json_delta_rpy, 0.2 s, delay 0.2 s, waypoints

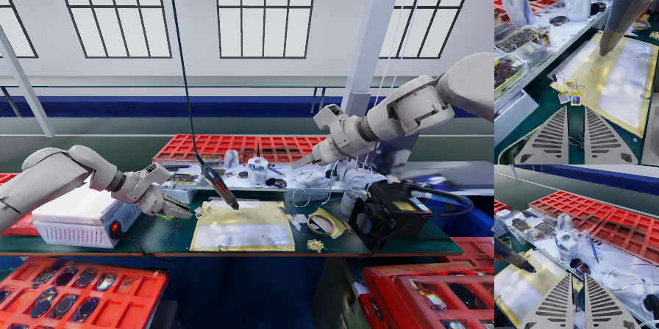R 589 -139 215, 58 40 -71, 57 -82 0, 19. L 558 234 43, 34 -54 -77, -86 -51 -2, 28. Base. Camera 43 23 539, 86 0 -51, 0 -100 0

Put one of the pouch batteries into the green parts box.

{"right": {"position": {"x": 1.4, "y": 1.1, "z": 0.7}, "rotation": {"roll": -0.2, "pitch": 0.2, "yaw": 0.5}, "grip": 0.18}, "left": {"position": {"x": -0.3, "y": 0.1, "z": -0.2}}}
